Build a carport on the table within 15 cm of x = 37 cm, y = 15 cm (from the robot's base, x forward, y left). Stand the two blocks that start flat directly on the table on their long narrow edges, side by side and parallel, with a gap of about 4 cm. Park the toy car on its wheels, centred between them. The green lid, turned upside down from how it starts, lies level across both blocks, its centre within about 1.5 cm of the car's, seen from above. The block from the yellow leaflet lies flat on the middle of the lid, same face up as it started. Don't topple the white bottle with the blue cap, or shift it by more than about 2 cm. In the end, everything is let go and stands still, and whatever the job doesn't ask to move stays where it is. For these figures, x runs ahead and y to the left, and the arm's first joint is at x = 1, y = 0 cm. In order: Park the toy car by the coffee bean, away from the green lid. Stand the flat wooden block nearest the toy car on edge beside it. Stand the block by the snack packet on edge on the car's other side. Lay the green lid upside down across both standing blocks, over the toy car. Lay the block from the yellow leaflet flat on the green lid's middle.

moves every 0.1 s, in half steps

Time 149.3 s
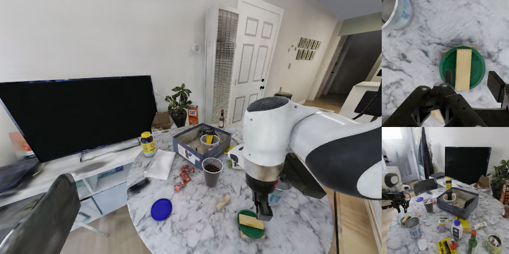C526 R551603307516599498477502403050e618452293

R517494494494502499500
R513500493494502499500
R510502494494502499500
R507500495494502499500
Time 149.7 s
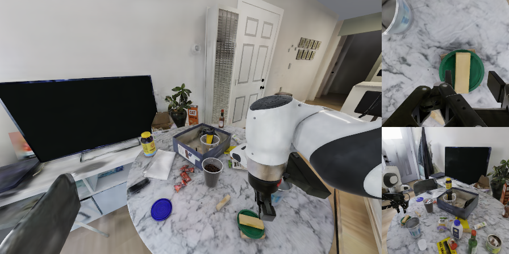C526 R553603306517599497475502403050e620451293

R505500498
hold
hold
hold
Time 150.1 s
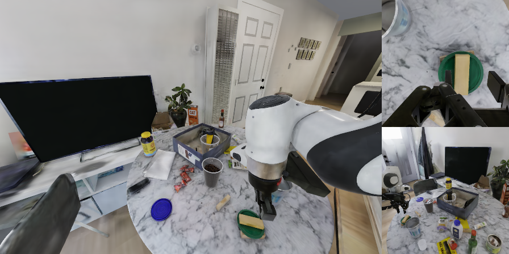C526 R553603306517598495475500403050e620451293

hold
hold
hold
hold
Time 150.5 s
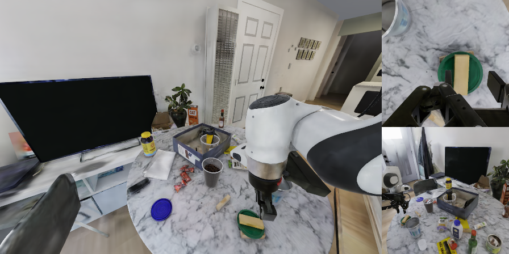C526 R553603306517598495476500403050e620451293

hold
hold
hold
hold
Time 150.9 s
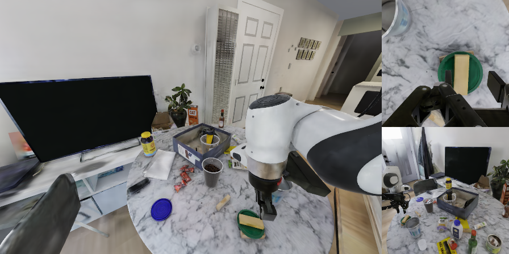C526 R553603306517598495476500403050e620451293

hold
hold
hold
hold
